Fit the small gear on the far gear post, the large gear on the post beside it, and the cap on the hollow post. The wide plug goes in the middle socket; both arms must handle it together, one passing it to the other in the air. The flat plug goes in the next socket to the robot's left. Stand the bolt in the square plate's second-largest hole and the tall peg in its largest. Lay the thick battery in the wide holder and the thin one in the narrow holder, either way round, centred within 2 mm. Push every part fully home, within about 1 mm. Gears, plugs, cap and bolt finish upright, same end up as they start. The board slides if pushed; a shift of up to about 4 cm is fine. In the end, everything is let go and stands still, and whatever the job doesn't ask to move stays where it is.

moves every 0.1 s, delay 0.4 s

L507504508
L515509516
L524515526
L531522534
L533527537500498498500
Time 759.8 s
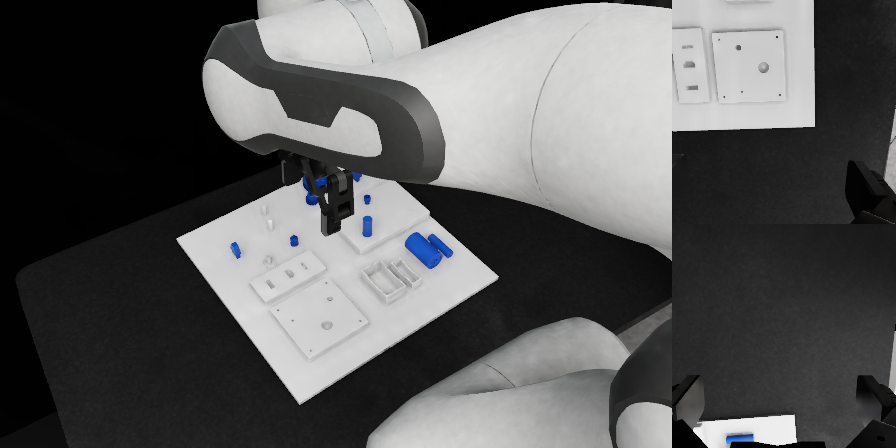C547 R601649453499600500550501413085e659565350 L490647390497600502550503414085e551566287

L533531537500497498500
L532533537499496498500
L531533536499496498500
L525527528499497497500
L525526529500497497500
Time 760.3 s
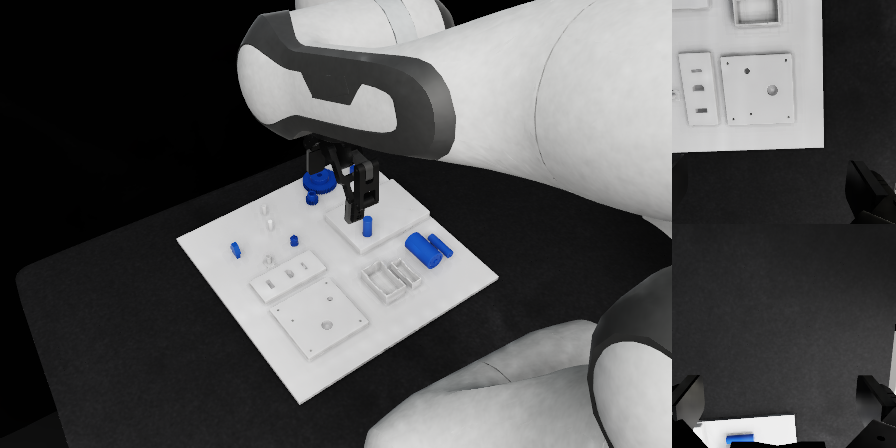C547 R601649453499600500550501413085e659565350 L500652401495600503550505413085e549563292

L525526531500497497500
L529528535500497498500
L525524529500497498500
L526528530500497497500
L526531531500497497500
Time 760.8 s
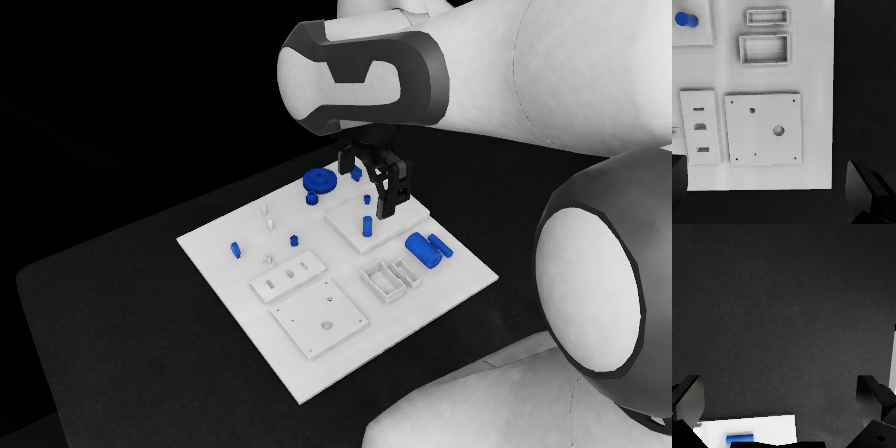C547 R601649453499600500550501413085e659565350 L507661410495600503551505414085e546560300

L528534533500497497500
L524529528499497497500
L524532528499497497500
L524535528499497497500
L525539530500497498500
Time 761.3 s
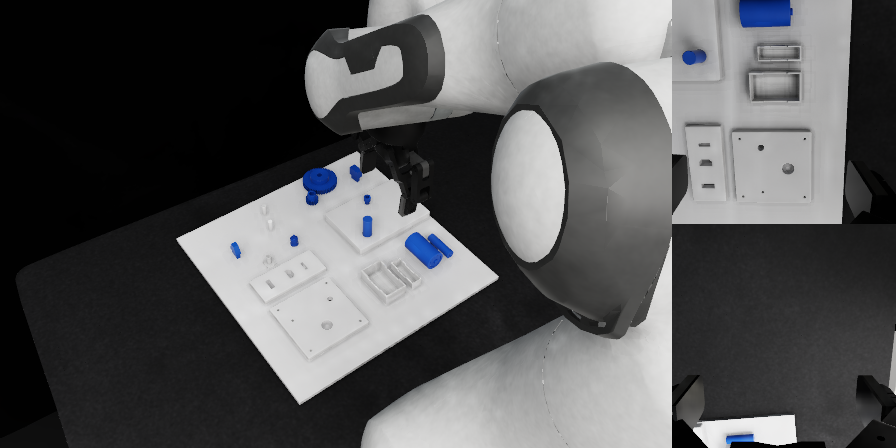C547 R601649453499600500550501413085e659565350 L516670420495600504553506415085e542558312

L520533524
L518537523
L516539523
L517544524499498500500
L515538520
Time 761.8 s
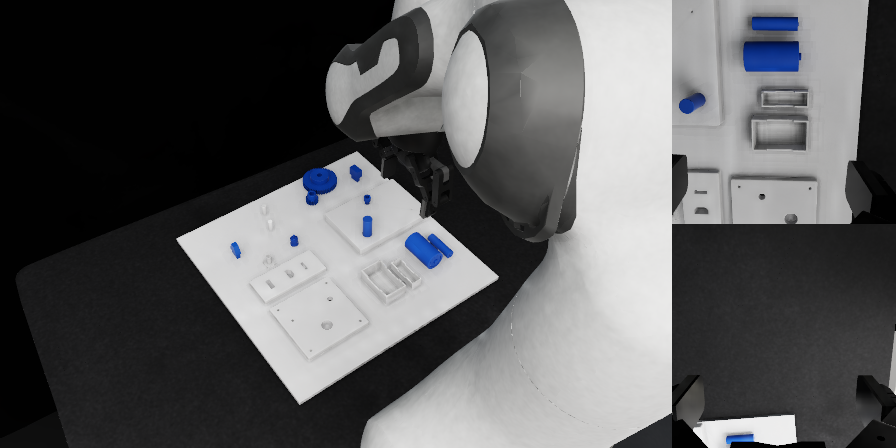C547 R601649453499600500550501413085e659565350 L524680427498600504555505416085e538557323

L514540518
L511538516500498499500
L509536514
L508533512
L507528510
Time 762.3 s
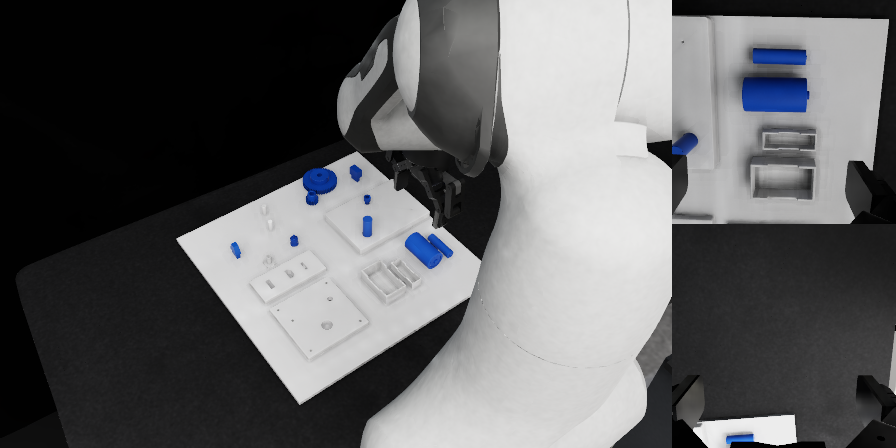C547 R601649453499600500550501413085e659565350 L529692433498600503556504417085e533559337

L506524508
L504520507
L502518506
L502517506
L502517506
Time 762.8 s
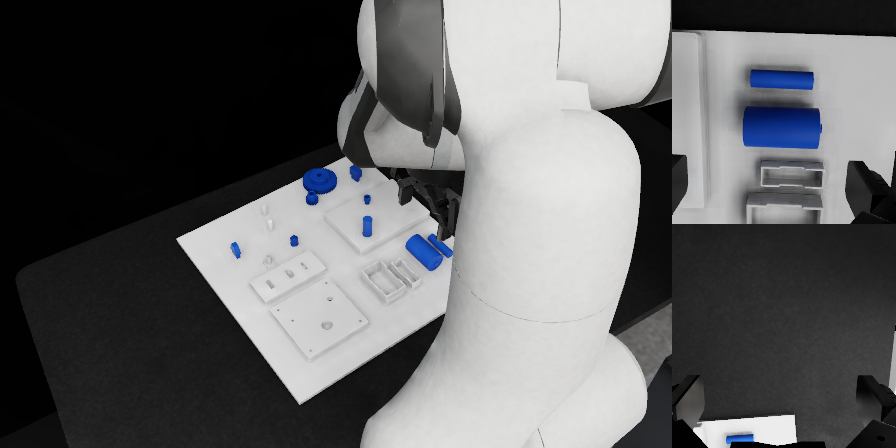C547 R601649453499600500550501413085e659565350 L531702435498600503557504418085e528562347

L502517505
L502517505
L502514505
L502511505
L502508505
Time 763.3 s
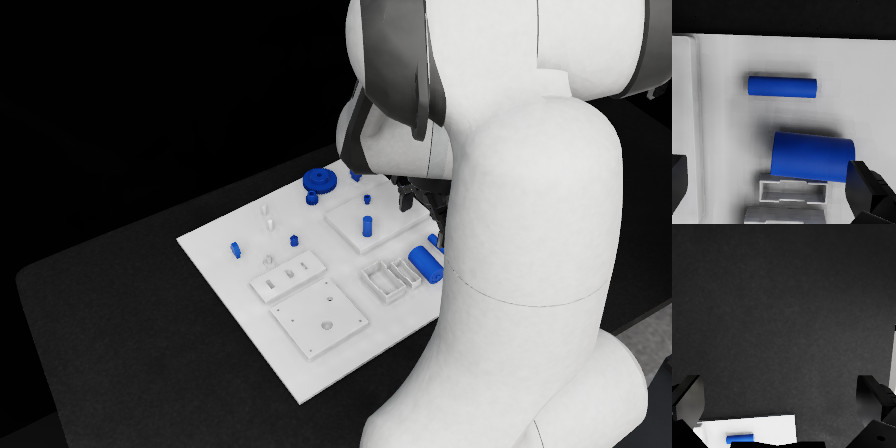C547 R601649453499600500550501413085e659565350 L531706436498600503557504418085e527563350

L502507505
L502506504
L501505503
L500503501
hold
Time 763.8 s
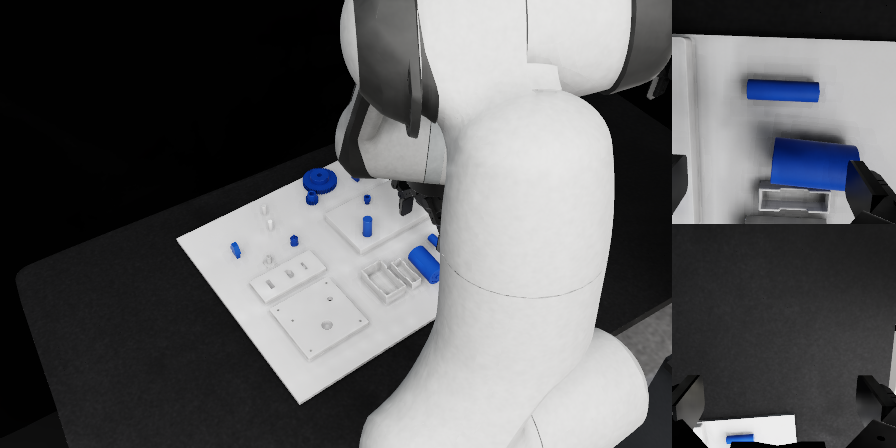C547 R601649453499600500550501413085e659565350 L531708436498600503557504418085e526565352

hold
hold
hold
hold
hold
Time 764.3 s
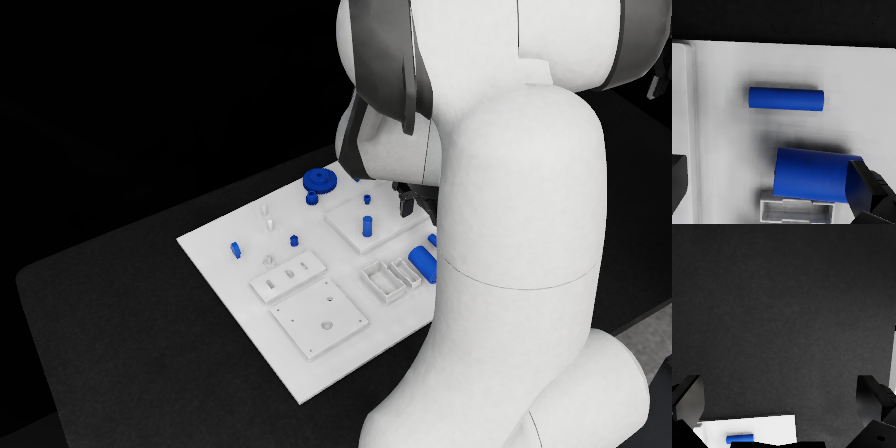C547 R601649453499600500550501413085e659565350 L532709437498600503557504418085e526565354

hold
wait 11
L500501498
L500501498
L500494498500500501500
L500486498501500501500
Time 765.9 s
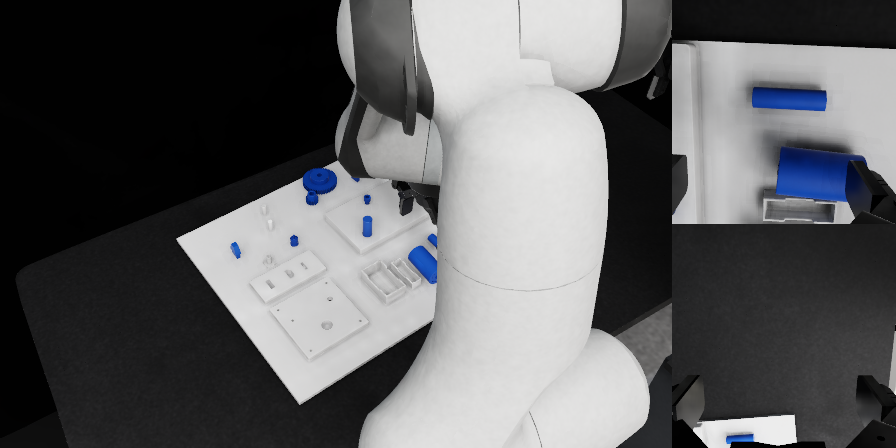C547 R601649453499600500550501413085e659565350 L532709437498600504557504418085e526565353

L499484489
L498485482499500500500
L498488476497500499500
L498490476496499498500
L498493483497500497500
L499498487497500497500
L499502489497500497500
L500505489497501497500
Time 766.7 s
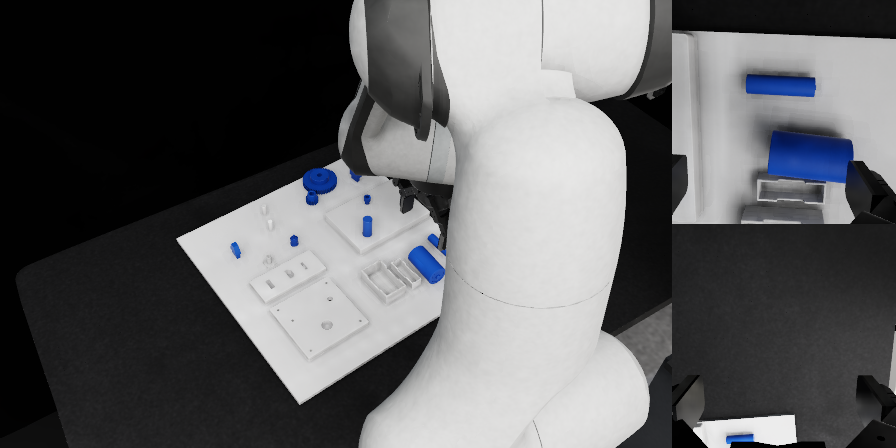C547 R601649453499600500550501413085e659565350 L531705433496600504557505418085e528563348

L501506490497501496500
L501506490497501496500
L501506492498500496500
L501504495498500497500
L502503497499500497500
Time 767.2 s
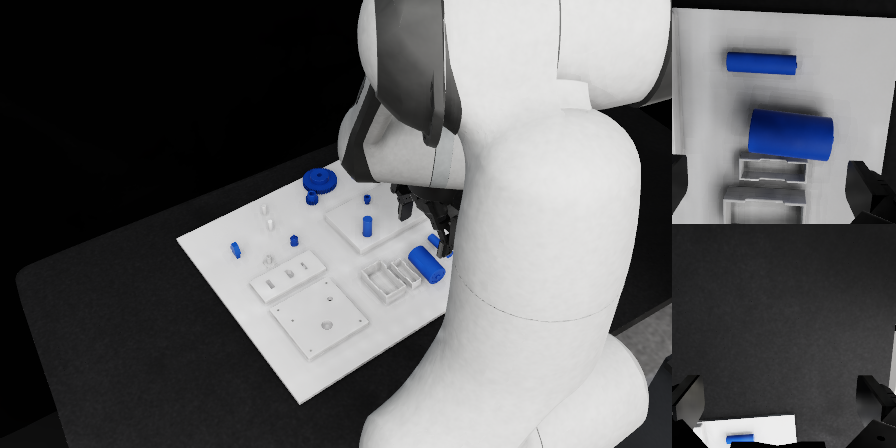C547 R601649453499600500550501413085e659565350 L530705429497600502557503418085e529562346

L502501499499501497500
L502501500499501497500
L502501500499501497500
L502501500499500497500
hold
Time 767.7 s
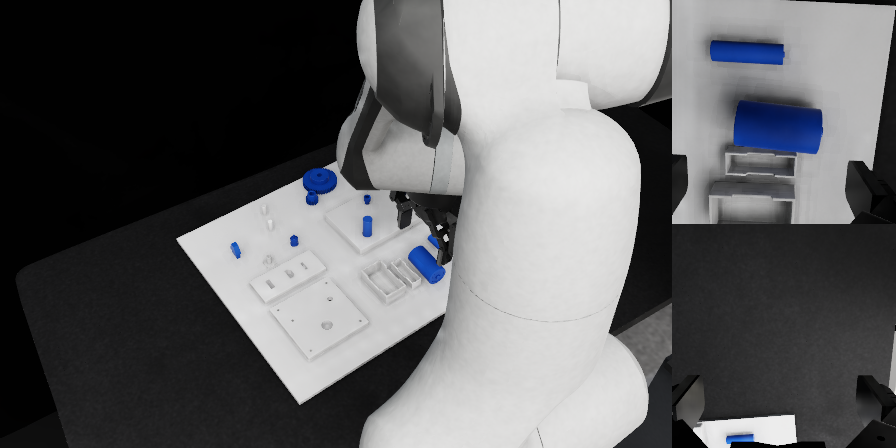C547 R601649453499600500550501413085e659565350 L530706427497600500558502418085e529562346

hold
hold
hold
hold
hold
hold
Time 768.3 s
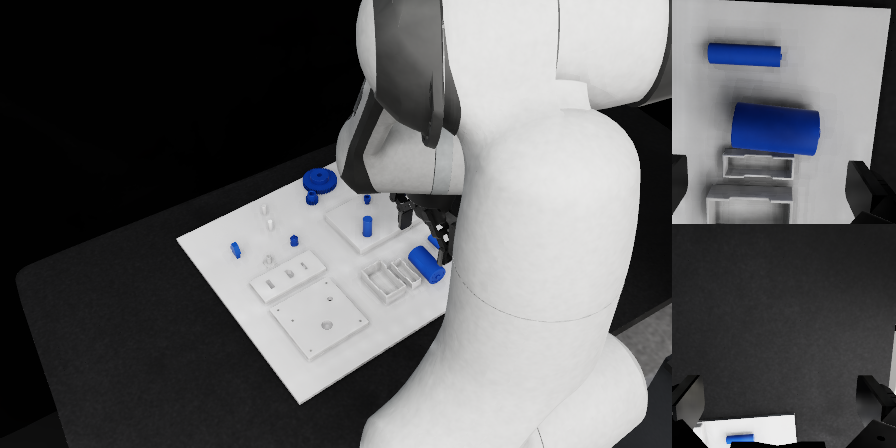C547 R601649453499600500550501413085e659565350 L530706427499600500558500418085e529562345

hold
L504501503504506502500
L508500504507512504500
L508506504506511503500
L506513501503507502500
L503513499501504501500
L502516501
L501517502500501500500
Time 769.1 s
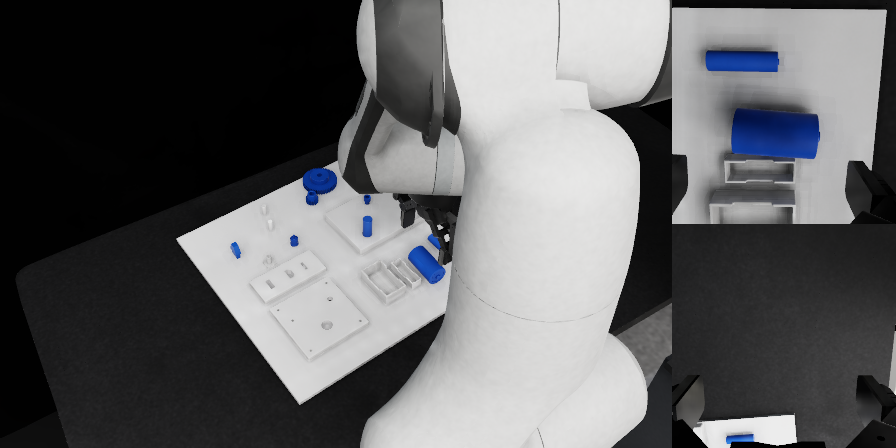C547 R601649453499600500550501413085e659565350 L532706428498600503552503414085e529562346

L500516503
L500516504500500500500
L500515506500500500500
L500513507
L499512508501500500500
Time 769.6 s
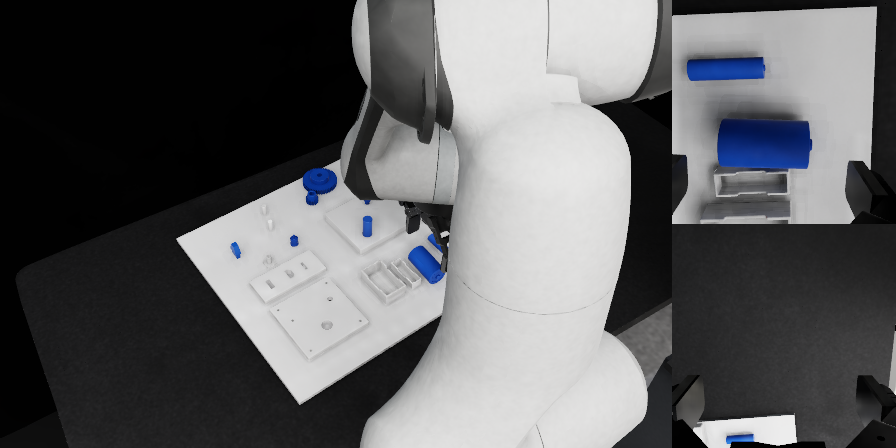C547 R601649453499600500550501413085e659565350 L533710426499600500550501414085e528563349

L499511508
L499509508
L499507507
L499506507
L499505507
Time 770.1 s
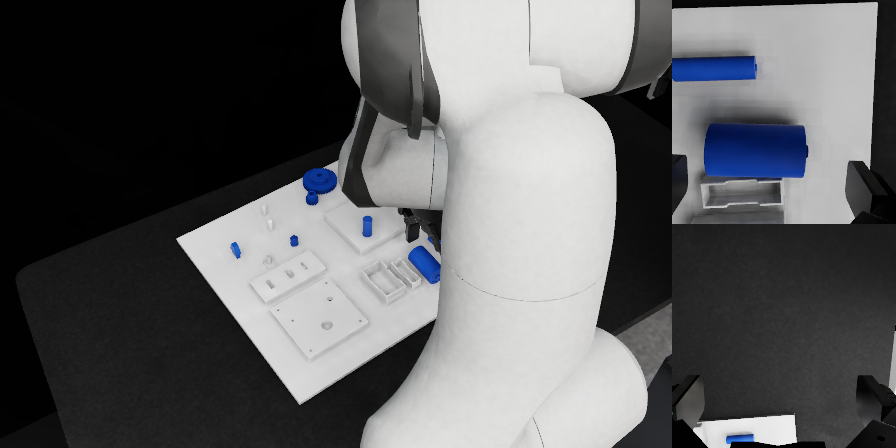C547 R601649453499600500550501413085e659565350 L533713426501600499551498414085e526564351

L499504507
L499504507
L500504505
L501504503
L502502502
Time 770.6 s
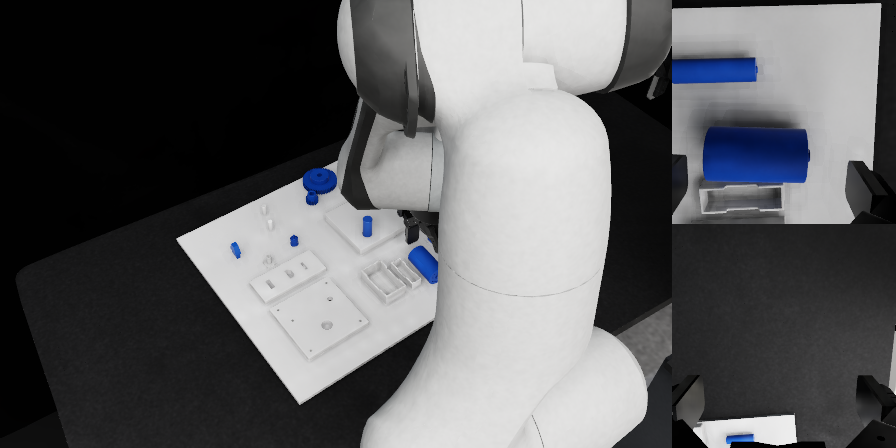C547 R601649453499600500550501413085e659565350 L532714427501600499550499414085e526565353

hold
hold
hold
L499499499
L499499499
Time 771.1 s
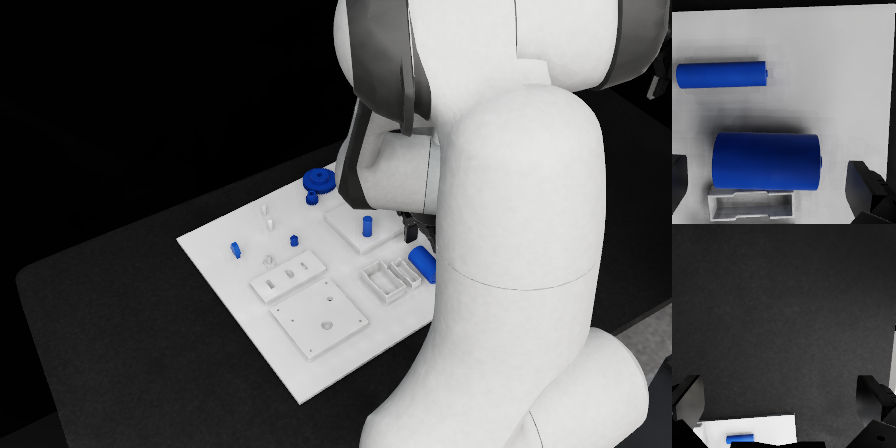C547 R601649453499600500550501413085e659565350 L533715428500600500551500414085e525565354

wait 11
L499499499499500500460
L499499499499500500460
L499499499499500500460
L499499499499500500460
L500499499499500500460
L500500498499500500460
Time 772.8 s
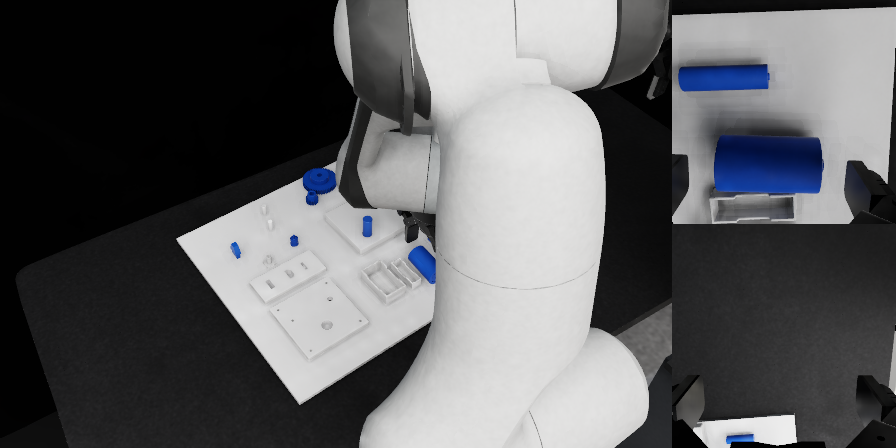C547 R601649453499600500550501413085e659565350 L533715428500600500551500414061e525566354

L500499499499500500460
hold
hold
hold
hold
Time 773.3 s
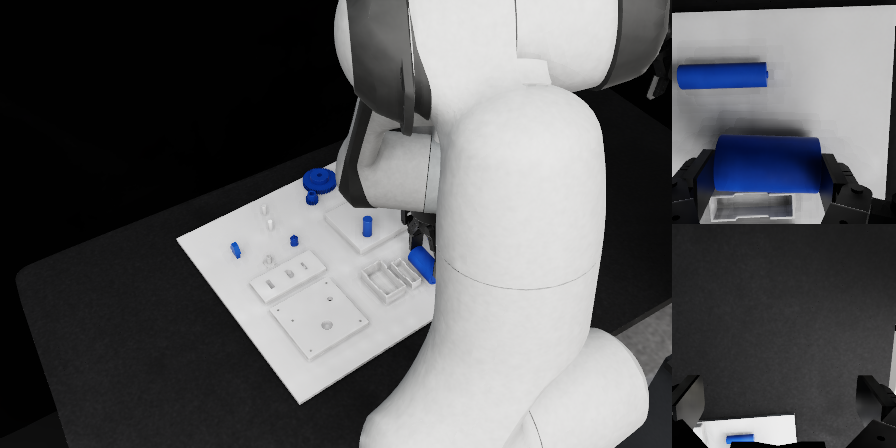C547 R601649453499600500550501413085e659565350 L533715428500600500551500414055e525565354

L499492500
L498484500501500500490
L486478495501498500490
L476474490500497499490
L474478488
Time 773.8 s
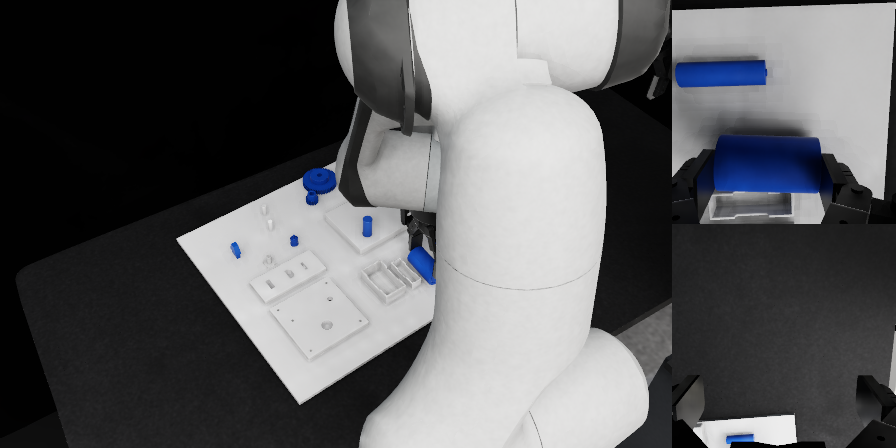C547 R601649453499600500550501413085e659565350 L532715427500600499551499414055e526565353

L472485484499498499490
L475493483
L479498484499499498490
L483500486
L485501488499499498490
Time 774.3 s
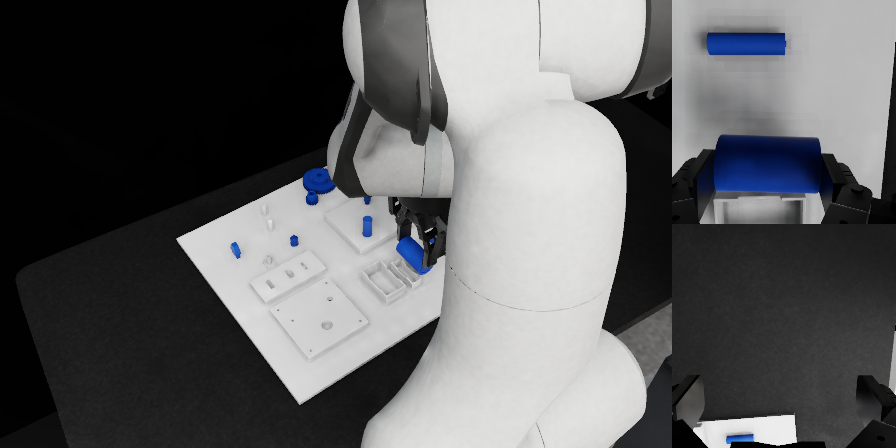C547 R601649453499600500550501413085e659565350 L525707427499600498554499416055e527563347

L489500490
L491502492
L493503492
L492505492500500498490
L492506492
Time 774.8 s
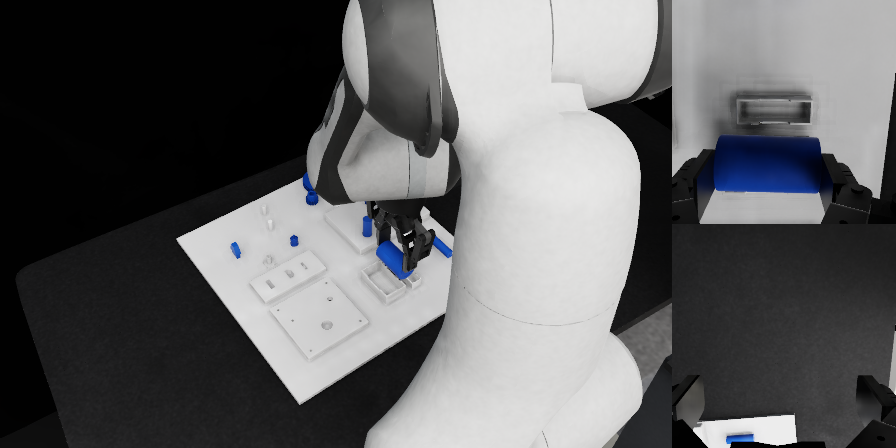C547 R601649453499600500550501413085e659565350 L519707423500600496556497417055e526561344

L491507492
L494506494
L496506496
L498505497
L499505498
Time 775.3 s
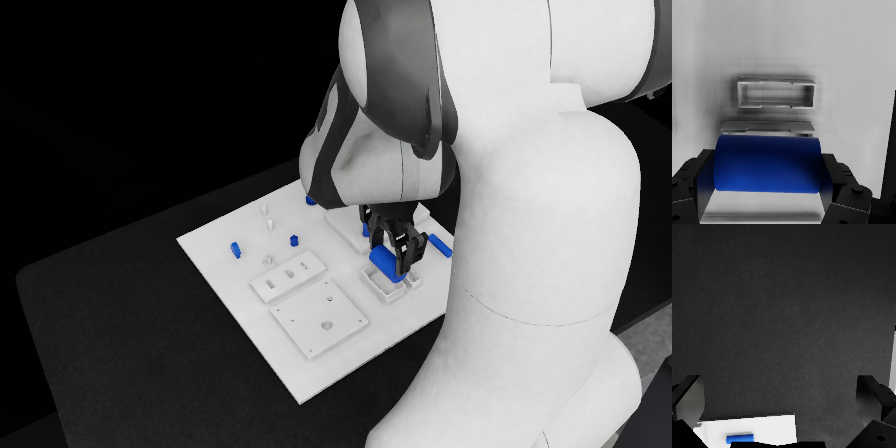C547 R601649453499600500550501413085e659565350 L516707421500600495557496418055e526561344

L499505498
L499505498
L499505498
L499504499
L500503500
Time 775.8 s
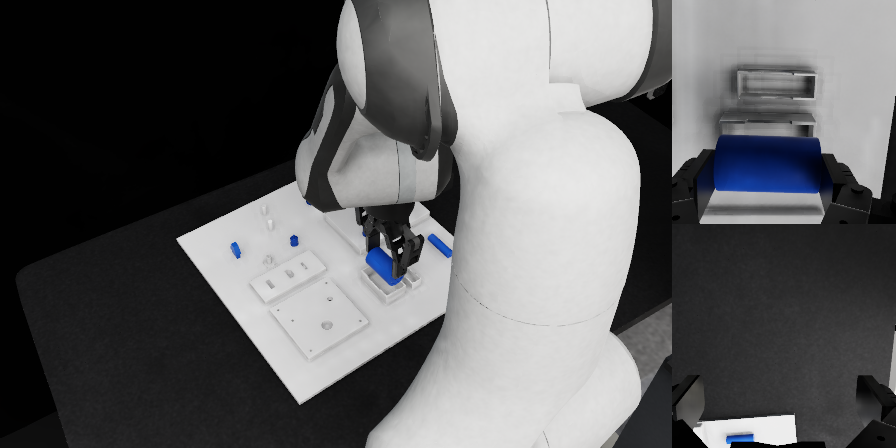C547 R601649453499600500550501413085e659565350 L515708421501600495556496418055e525561344

L501502501
L501501502
L501501502
L501501502
L501501501
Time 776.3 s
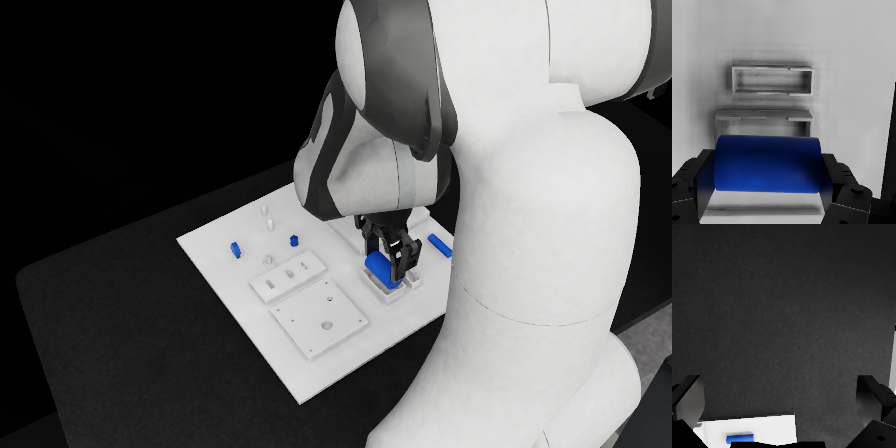C547 R601649453499600500550501413085e659565350 L515708420502600496556496417055e525561344

hold
hold
hold
hold
hold
L500499502
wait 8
L501503500499499499490
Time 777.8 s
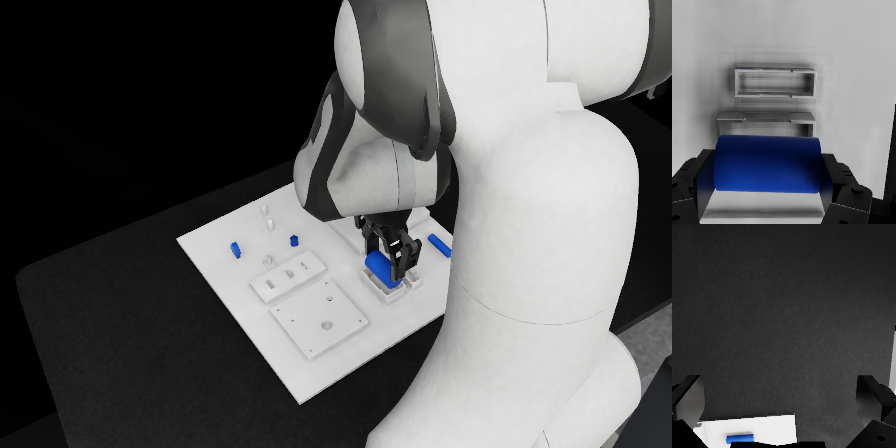C547 R601649453499600500550501413085e659565350 L515709421502600496556496417055e525562345

L501506500
L500508500
L500508501498499499490
L499506501
L498503501
L497501500
L497501499
L497501499
L497500498
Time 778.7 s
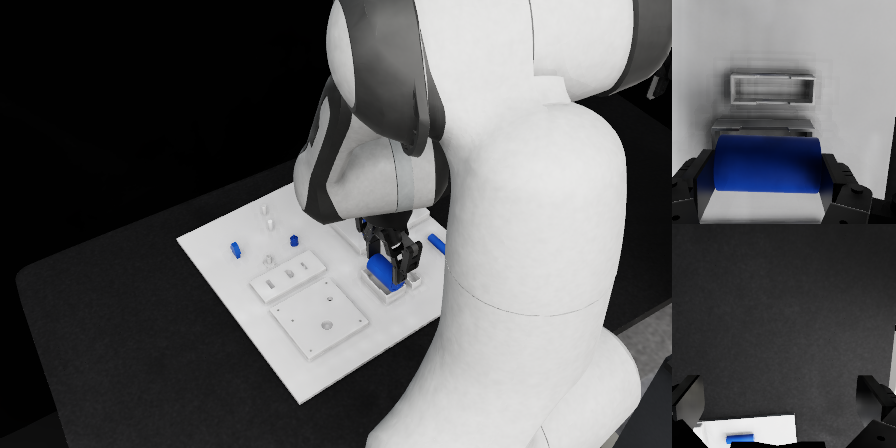C547 R601649453499600500550501413085e659565350 L516711421503600495556494418055e524563347

L498500498
L498500499
hold
hold
hold
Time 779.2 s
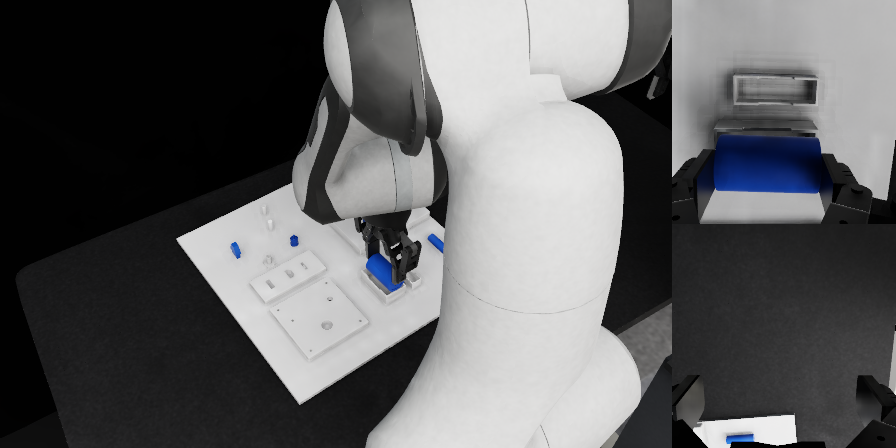C547 R601649453499600500550501413085e659565350 L515711421504600495557494418055e523563347

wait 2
L499500500
L499501501
L499501502
L498502503
L497502503500500500490
L497503504
L497503504501499500490
L497504504502500501490
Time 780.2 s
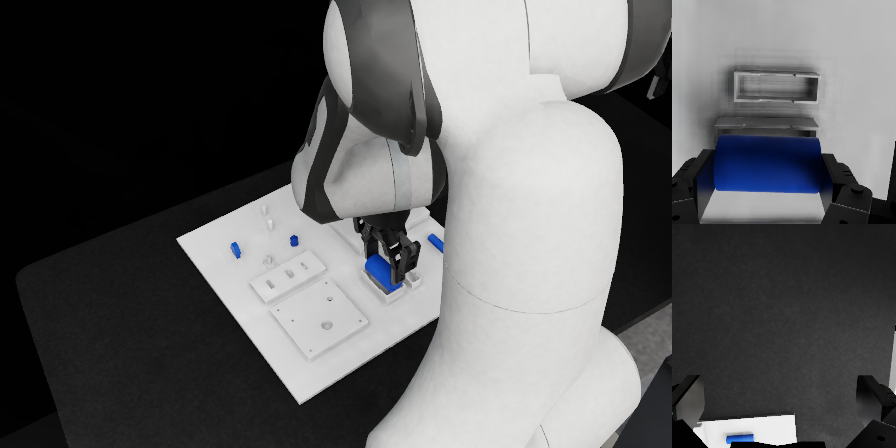C547 R601649453499600500550501413085e659565350 L515711421503600495557494418055e523563348

L497505504503500502490
L498505504505501503490
L498506505506501503490
L499506505506501503490
L499507504506500502490
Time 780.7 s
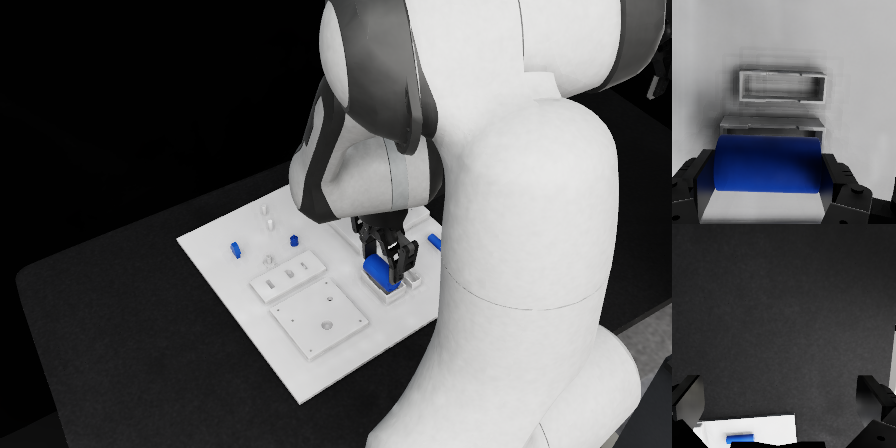C547 R601649453499600500550501413085e659565350 L514712421503600494558493419055e523563348

L499507504505500501490
L499507503504500501490
L500506502504500501490
L500506501504500501490
L500504501504500501490
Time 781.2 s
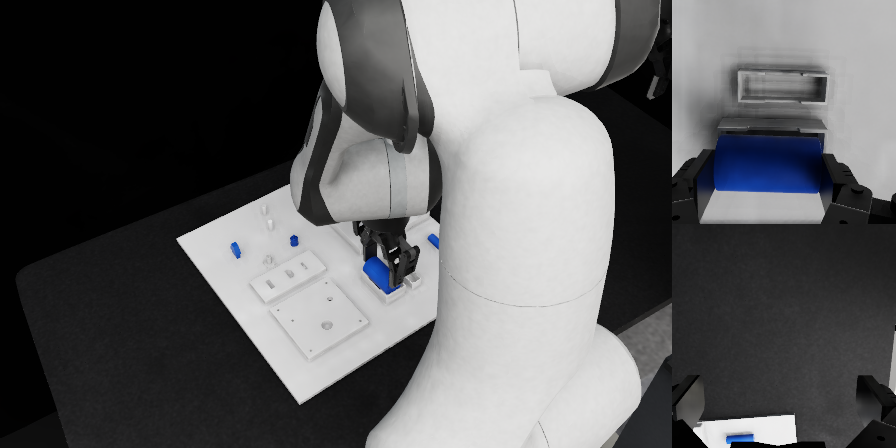C547 R601649453499600500550501413085e659565350 L514714421501600496557496418055e522564349

L500503501503500501490
L500502501503500501490
L500502501503500500490
L500502501503500500490
L500502501503500500490
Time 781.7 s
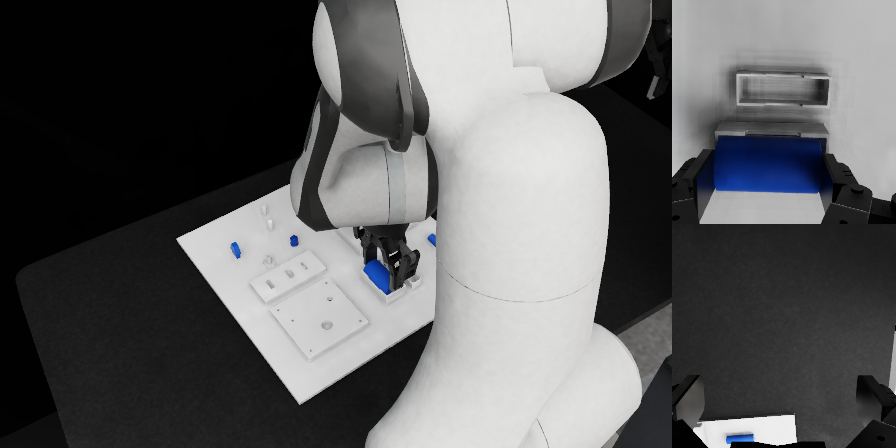C547 R601649453499600500550501413085e659565350 L515715421501600497557497418055e521564350

L500502501
L500502501
L500500499501500500530
L501497498500500500530
L502489498501500501530
L502482499502501502523
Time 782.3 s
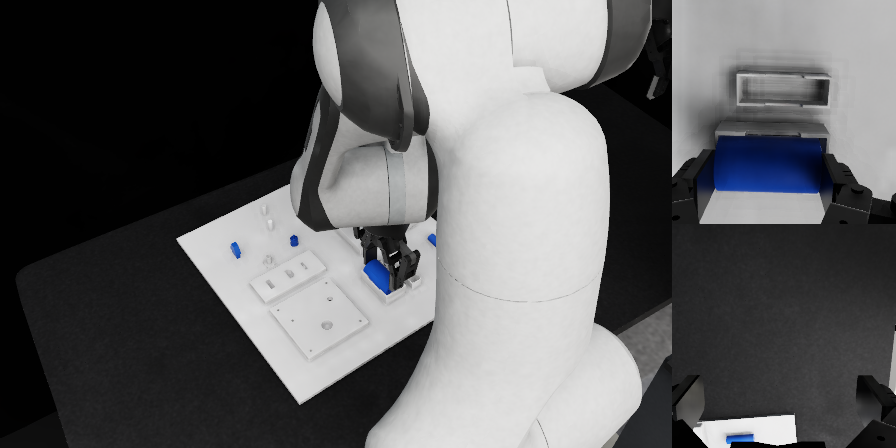C547 R601649453499600500550501413085e659565350 L515715421501600497557497418055e522564350

L515478508502501502511
L526476517
L529479516
L535486520
L537493522500501499500
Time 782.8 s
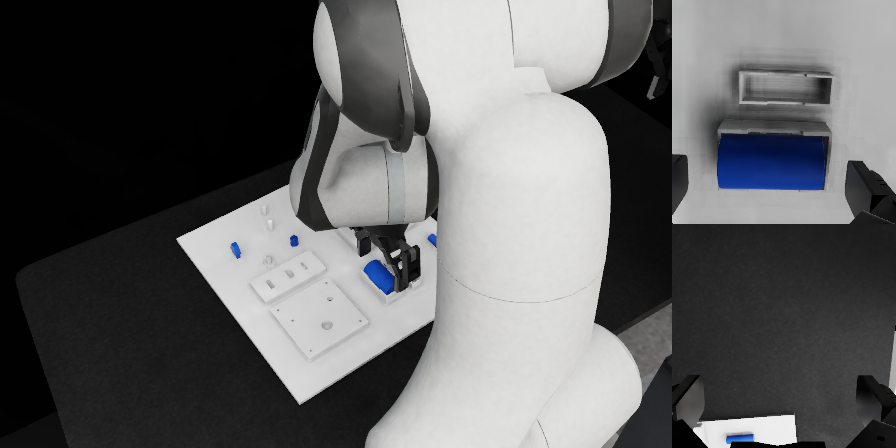C547 R601649453499600500550501413085e659565350 L514714422500600498557499418084e522564350

L539498525
L530501520
L528508520
L525511518
L524513518
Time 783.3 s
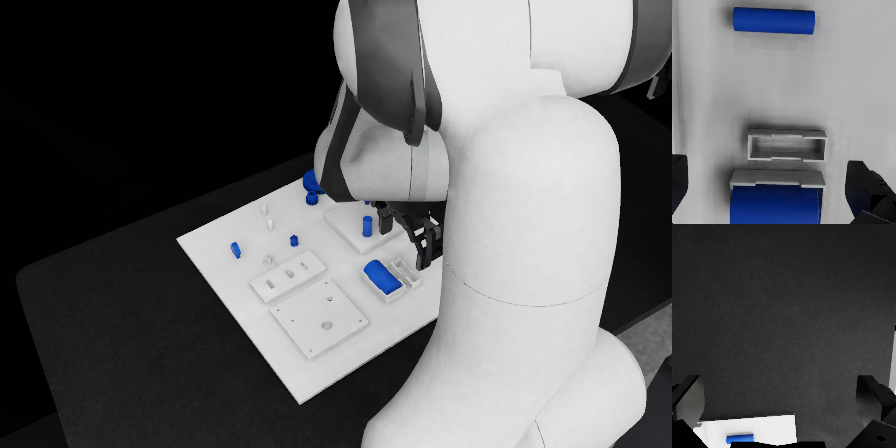C547 R601649453499600500550501413085e659565350 L527709431499600500557501418084e525564351

L522512517
L519509514
L514509511
L510508508
L507508506
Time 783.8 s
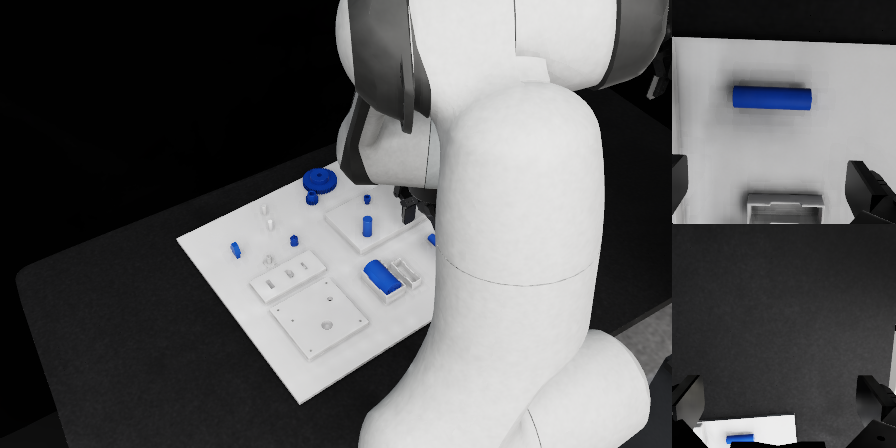C547 R601649453499600500550501413085e659565350 L534712436500600500557500418084e525567356

L507508506
L507508506
L508508507
L507506507
L506503506
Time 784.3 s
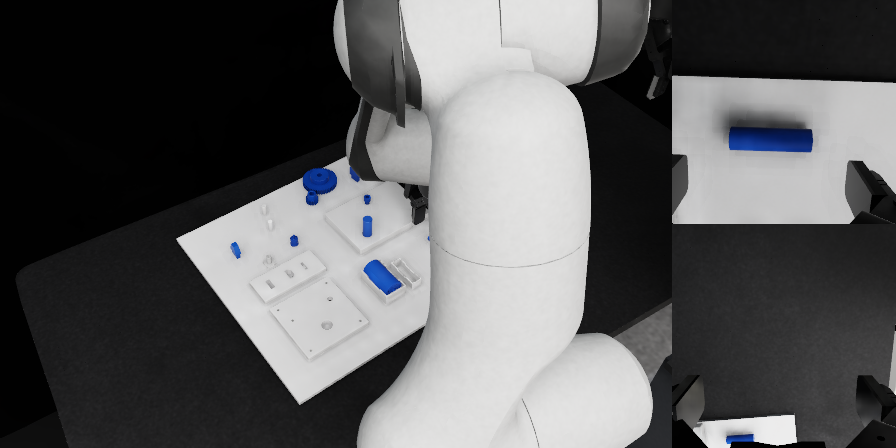C547 R601649453499600500550501413085e659565350 L537716439500600499557499418084e525569361

L505501505
L504500504
L504499504
L504499504
L504499504
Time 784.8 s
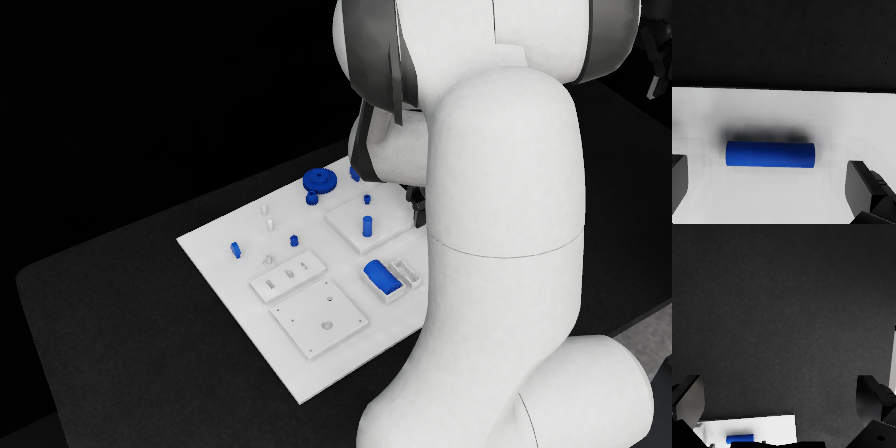C547 R601649453499600500550501413085e659565350 L538718439500600498557498418084e525571363

L503500502
L502500501
hold
hold
hold
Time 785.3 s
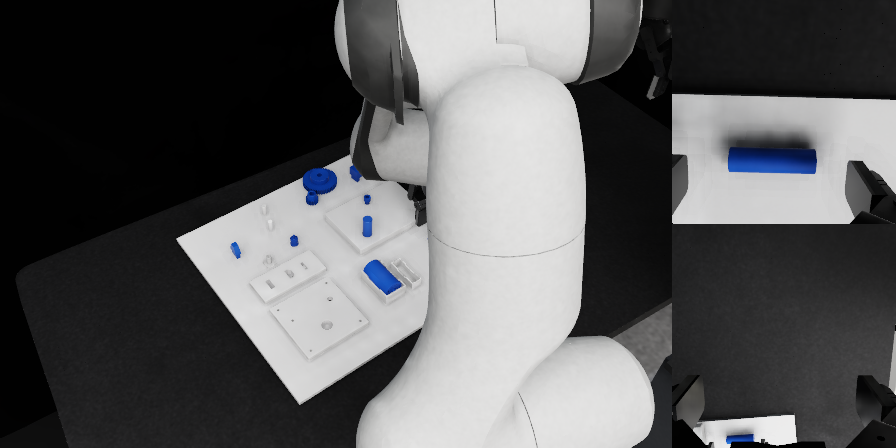C547 R601649453499600500550501413085e659565350 L539718440500600499556499417084e525571364

L500500500500500500460
L500500500500500500460
L500500500500500500460
L500500500500500500460
L500500500500500500460
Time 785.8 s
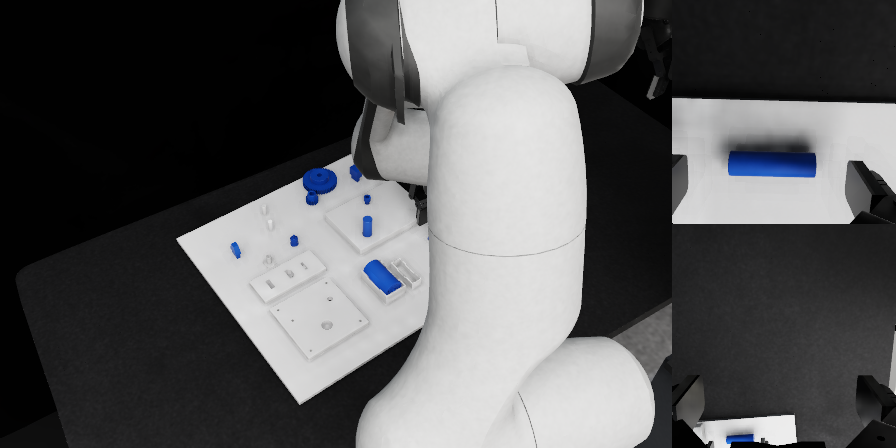C547 R601649453499600500550501413085e659565350 L539718440500600499556499417083e525571364

L500501499500500500460
L500501499500500500460
L500500499500500500460
hold
hold
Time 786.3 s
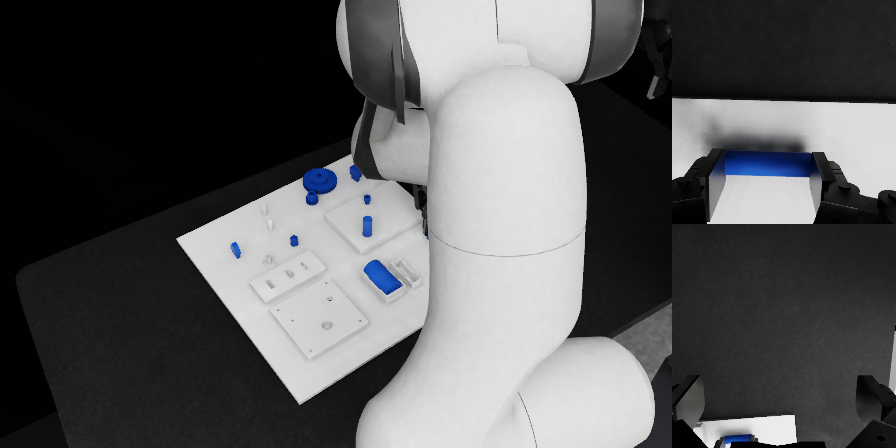C547 R601649453499600500550501413085e659565350 L539718441500600499556500417046e525571364

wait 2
L499493498
L497485496501501500490
L487480486500500500490
L478475477499500499490
L476474473
L474478467
L477482466497501499490
L481486467497501498490
L485488470497501498490
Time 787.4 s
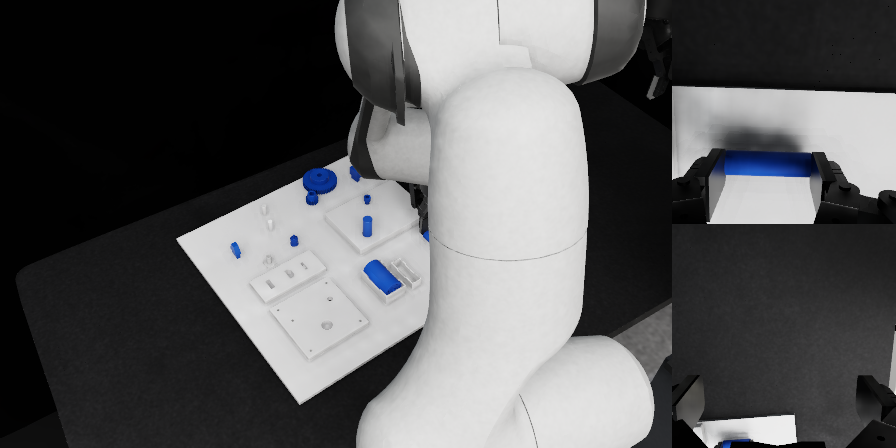C547 R601649453499600500550501413085e659565350 L534715438500600500557500418046e525569360

L488489474497501498490
L492490479
L495492482
L496494484
L496495484
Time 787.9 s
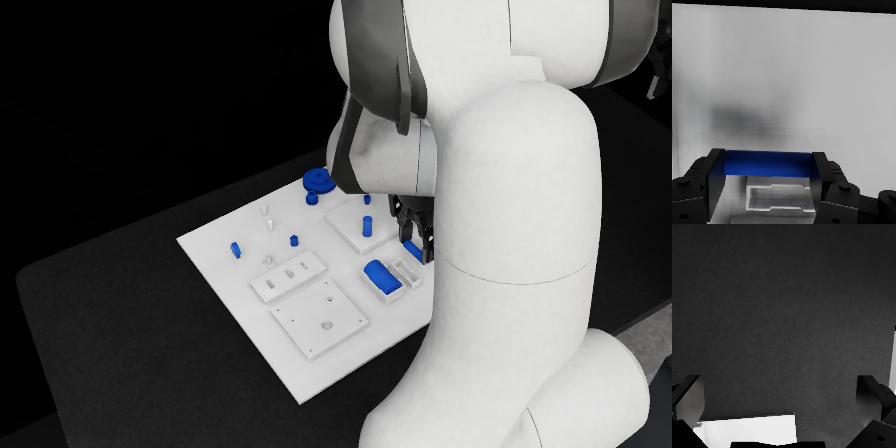C547 R601649453499600500550501413085e659565350 L527713431500600498557498418046e524566355

L495496484
L494497485
L494496487
L495495489
L495495489
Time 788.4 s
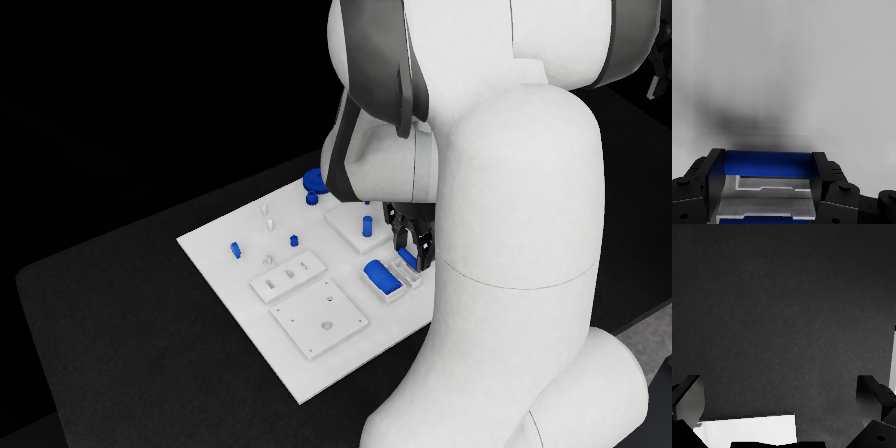C547 R601649453499600500550501413085e659565350 L526714428500600497557497418046e524566354

L496495489
L496495489
L497495490
L499495493
L501495498
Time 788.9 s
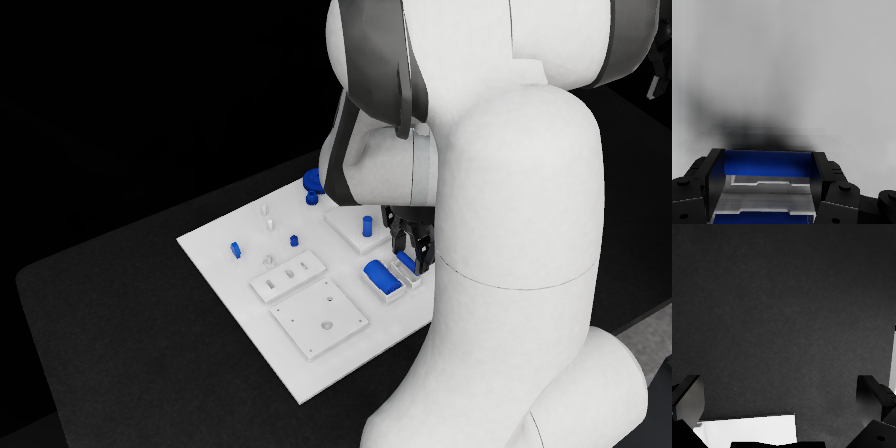C547 R601649453499600500550501413085e659565350 L525714427501600497557497418046e524565353

L503495502
L503497503
L502499503
L500501502
L500502501
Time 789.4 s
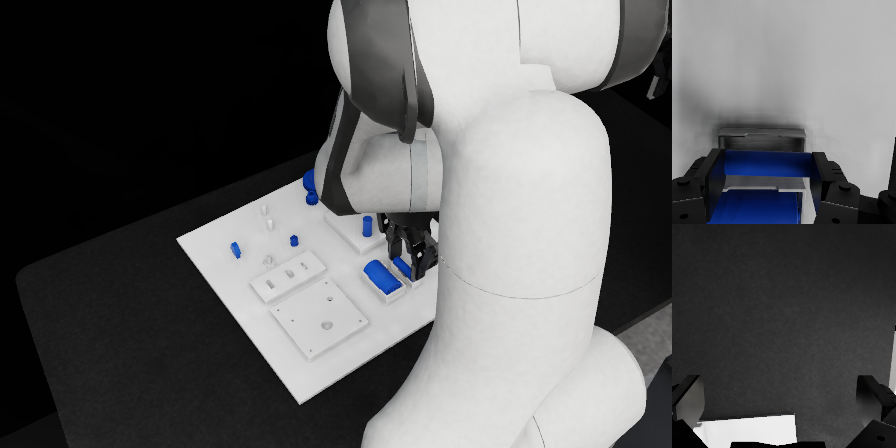C547 R601649453499600500550501413085e659565350 L524713425501600496557496418046e524564351

L500502501
L500502501
L500502501
L500502501
L500502501
L500502501
L500502501
L500502501
L500502501
L500502501
L500502501
hold
L500500502
L500500502
L500499502
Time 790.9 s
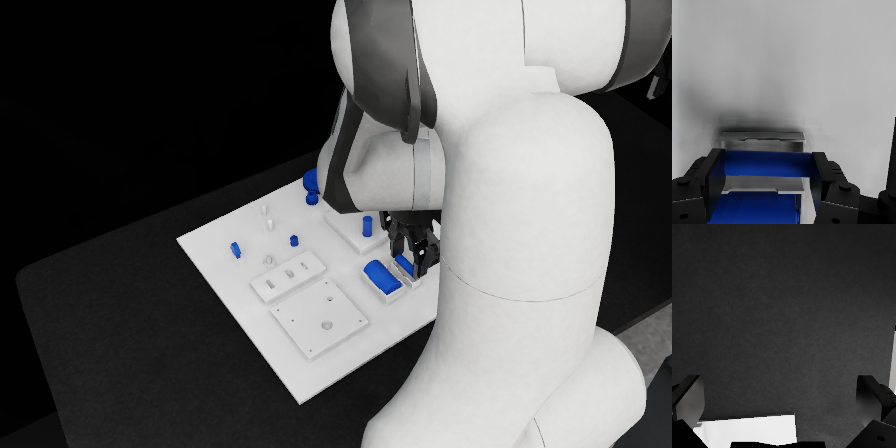C547 R601649453499600500550501413085e659565350 L525713425501600497556496418046e525564351

hold
hold
hold
hold
hold
